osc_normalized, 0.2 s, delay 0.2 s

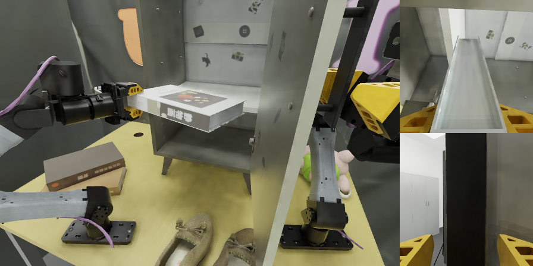R -167 -151 498, -21 89 40, 97 22 1, 49. L 135 183 378, 76 -64 -10, 11 -2 99, 36. Camera -407 3 561, 89 2 -46, 3 -100 0

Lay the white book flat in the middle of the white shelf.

[0.000, 0.000, 0.000, 0.000, 0.000, 0.000, -0.07, 0.104, -0.083, -0.021, 0.008, -0.005, 0.089, 1.00]
